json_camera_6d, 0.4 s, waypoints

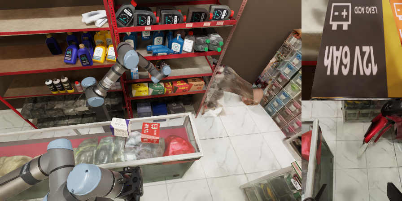R -40 362 642, 46 51 72, 9 78 -62, 88. L 110 -376 1663, -10 -39 92, -99 9 -7, 80. Camera 1141, 0 -61 -79
{"right": {"position": [-0.040, 0.362, 0.642], "rotation": [0.881, -0.355, -0.313, 0.095, 0.781, -0.618], "gripper": 0.088}, "left": {"position": [0.110, -0.376, 1.663], "rotation": [0.055, 0.918, 0.393, -0.993, 0.091, -0.072], "gripper": 0.080}}

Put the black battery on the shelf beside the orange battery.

{"right": {"position": [-0.040, 0.362, 0.642], "rotation": [0.881, -0.355, -0.313, 0.095, 0.781, -0.618], "gripper": 0.088}, "left": {"position": [0.105, -0.391, 1.704], "rotation": [0.062, 0.937, 0.344, -0.993, 0.092, -0.071], "gripper": 0.040}}
